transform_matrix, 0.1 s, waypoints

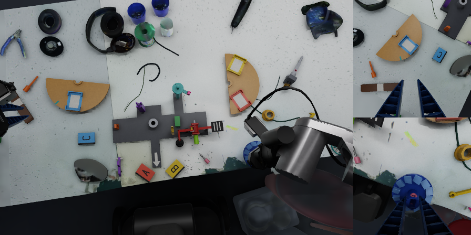R 226 -316 91, -2 0 -100, 48 -88 0, 24. L 416 364 178, 21 -35 -91, -86 -50 0, 25. Camera 241 -57 859, 17 -2 -99, -11 -99 0
right matrix: 0.879 0.476 -0.018 0.226 0.476 -0.879 -0.004 -0.316 -0.018 -0.005 -1.000 0.091; gripper: 0.024
left matrix: 0.458 -0.865 0.207 0.416 -0.789 -0.502 -0.353 0.364 0.410 -0.002 -0.912 0.178; gripper: 0.025

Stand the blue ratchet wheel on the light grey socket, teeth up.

right matrix: 0.874 0.487 -0.006 0.229 0.487 -0.874 -0.006 -0.317 -0.008 0.003 -1.000 0.119; gripper: 0.012
left matrix: 0.463 -0.862 0.206 0.416 -0.787 -0.507 -0.351 0.364 0.407 0.000 -0.913 0.178
